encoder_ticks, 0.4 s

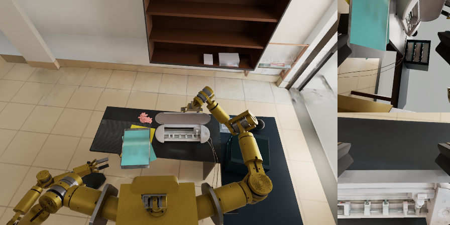R joints -8 71 41 -67 42 105 46, 624 -227 228, 44 -2 -90, -5 -100 -1, 89. L joints 128 52 -107 -101 -127 52 13, 284 373 109, 43 -87 -25, 11 -23 97, 90. Camera -137 -40 1335, 56 -1 -83, -2 -100 0
1955,2858,2519,1291,2522,3246,2575,89,3510,2644,834,899,603,2641,2197,90

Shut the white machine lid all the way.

1923,2833,2504,1067,2580,3364,2734,91,3510,2644,834,899,603,2641,2197,91
